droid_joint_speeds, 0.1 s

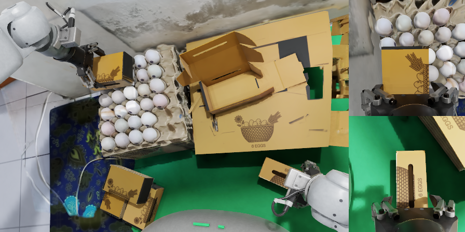R joints -11 36 -72 95 38 -35 -11, 316 -191 75, 8 24 -97, 94 -33 0, 79. L joints -37 -59 115 -50 -48 9 57, 597 361 274, -1 0 -100, -100 -10 1, 96. Camera 317 -200 974, 18 40 -90, 9 -92 -39

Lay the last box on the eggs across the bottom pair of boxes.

[0.22, 0.01, -0.31, 0.02, 0.21, 0.11, 0.18, 0.19, 0.02, 0.06, -0.10, -0.03, 0.07, 0.02, -0.01, 0.00]
